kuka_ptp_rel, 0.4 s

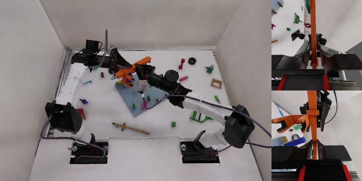R joints 45 80 55 30 -19 -66, 315 41 336, 44 90 9, 31 -24 92, 16. L joints -11 92 93 -49 70 -60, 293 77 355, 5 -96 -26, 30 -23 93, 41. Camera -169 41 950, 50 1 -87, -1 -100 -1

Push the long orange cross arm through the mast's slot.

R: GRIP(0.0)
L: PTP_REL {A1 -0.01, A2 -0.02, A3 0.11, A4 0.04, A5 -0.14, A6 0.03}
L: GRIP(0.0)
